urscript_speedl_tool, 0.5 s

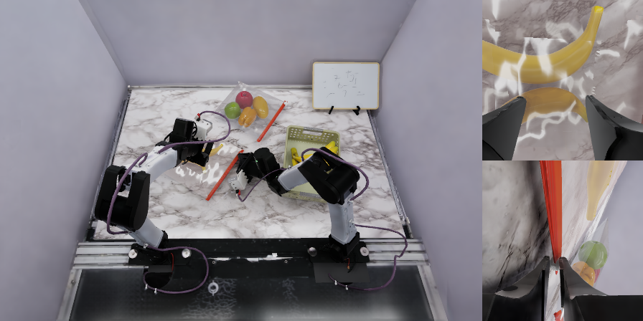R 5 929 529, -74 48 48, -41 -88 26, 13. L -156 892 523, 29 77 56, 89 0 -46, 67. Camera 951, 1 87 49, 100 -1 0

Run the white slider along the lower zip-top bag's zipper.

speedl(in_tool([0.142, -0.007, -0.005, 0.01, -0.04, 0.02]), a=5) # right
rq_move(234) # right
speedl(in_tool([0.000, 0.000, 0.000, 0.00, 0.00, 0.00]), a=5) # left
rq_move(72) # left
